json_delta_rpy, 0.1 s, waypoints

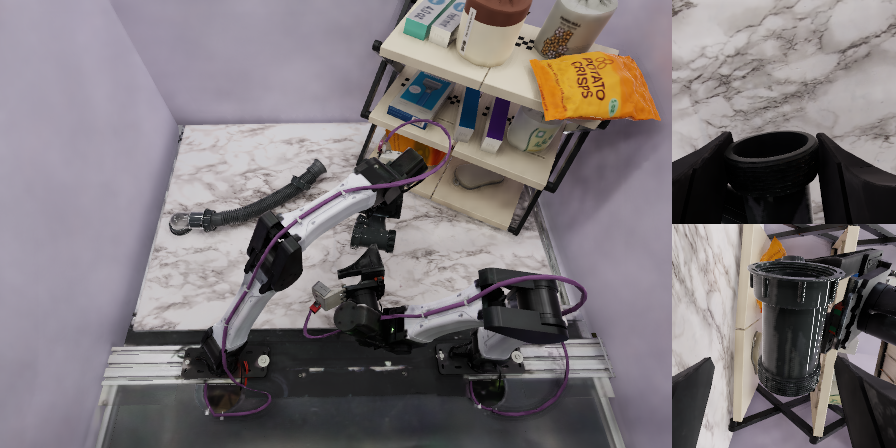R 202 -45 141, 98 12 -17, 16 6 99, 86. L 348 -71 130, 51 -5 -86, -17 -98 -4, 54. Camera -156 39 940, 50 0 -87, -1 -100 0

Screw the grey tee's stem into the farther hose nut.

{"right": {"position": {"x": 8.0, "y": 7.2, "z": 17.1}, "rotation": {"roll": -0.1, "pitch": 0.4, "yaw": 0.5}}, "left": {"position": {"x": 15.8, "y": 18.3, "z": 21.2}, "rotation": {"roll": -2.5, "pitch": -1.3, "yaw": 4.3}, "grip": 0.14}}
